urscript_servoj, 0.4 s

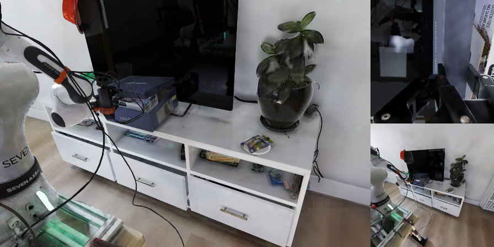R joints 73 56 -39 -123 -134 124 100, 618 225 183, 99 -1 -14, -14 -9 -99, 32. Camera -187 -624 700, 72 44 -54, 48 -87 -7
servoj([1.2819, 0.9773, -0.6730, -2.1467, -2.3377, 2.1725, 1.7525])
rq_move(162)

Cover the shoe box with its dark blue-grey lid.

servoj([1.2664, 0.9728, -0.6743, -2.1493, -2.3485, 2.2019, 1.7434])
rq_move(255)
